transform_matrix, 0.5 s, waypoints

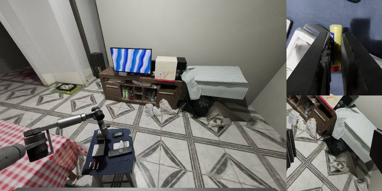R 350 -514 763, 88 1 -47, 31 -77 57, 72. L 572 332 77, 7 4 -100, -82 -56 -8, 9. Base. Camera 80 1 822, 81 1 -58, 0 -100 -1
right matrix: 0.352 0.307 0.884 0.350 0.643 -0.766 0.009 -0.514 0.680 0.565 -0.467 0.763; gripper: 0.072
left matrix: 0.560 -0.825 0.073 0.572 -0.828 -0.559 0.038 0.332 0.010 -0.082 -0.997 0.077; gripper: 0.009
base: 0.000 0.000 0.000

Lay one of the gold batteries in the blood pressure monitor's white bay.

right matrix: 0.352 0.307 0.884 0.350 0.644 -0.765 0.010 -0.514 0.680 0.566 -0.467 0.763
left matrix: 0.225 -0.972 0.075 0.584 -0.974 -0.223 0.033 0.359 -0.015 -0.081 -0.997 0.079; gripper: 0.004
